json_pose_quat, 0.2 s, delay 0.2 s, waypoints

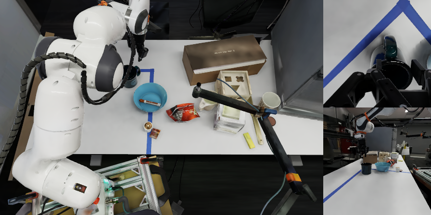R 579 -337 153, -8 16 -98, -89 -46 0, 49. Camera -167 -259 1012, 43 -13 -89, -28 -96 0
{"arm": {"position": [0.579, -0.337, 0.153], "rotation": [0.047, -0.851, 0.517, 0.078], "gripper": 0.049}}

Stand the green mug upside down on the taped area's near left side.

{"arm": {"position": [0.578, -0.337, 0.142], "rotation": [0.047, -0.851, 0.517, 0.080]}}
